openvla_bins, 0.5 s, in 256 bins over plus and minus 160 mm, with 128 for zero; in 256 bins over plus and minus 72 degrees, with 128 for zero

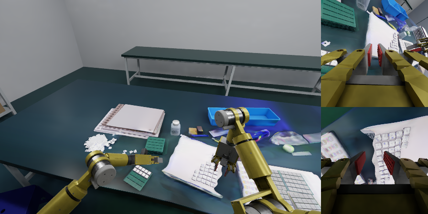R 303 320 766, 0 83 56, -82 -32 47, 43. L -10 274 782, 62 27 74, 78 -26 -56, 12. Base. Camera 809, 0 -83 -55

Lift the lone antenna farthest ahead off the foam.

128 128 128 128 128 128 136 128 128 128 128 128 128 45 143 114 130
